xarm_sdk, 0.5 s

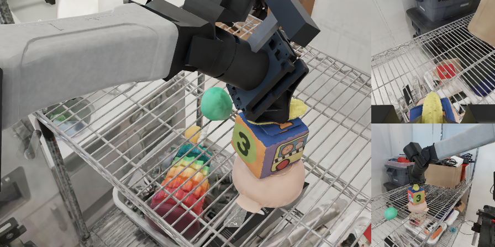R 629 -19 153, 69 -42 -58, -52 -85 -1, 28. Camera 235 -228 605, 47 47 -75, 71 -71 0
arm.set_servo_cartesian([628.7, -18.5, 153.5, -179.3, -54.3, -32.0])
arm.set_gripper_position(325)

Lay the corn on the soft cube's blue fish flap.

arm.set_servo_cartesian([628.6, -18.7, 158.2, -178.8, -54.8, -32.5])
arm.set_gripper_position(616)
